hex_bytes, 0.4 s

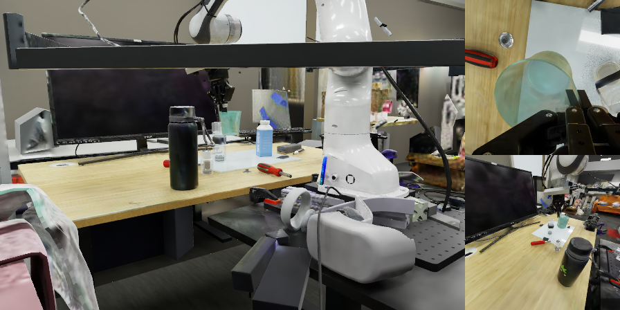R -34 84 1355, 13 99 -11, -69 17 71, 4. Camera 286, 0 18 98, 100 0 0

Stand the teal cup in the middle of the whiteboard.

57183C8E2802811813FFD
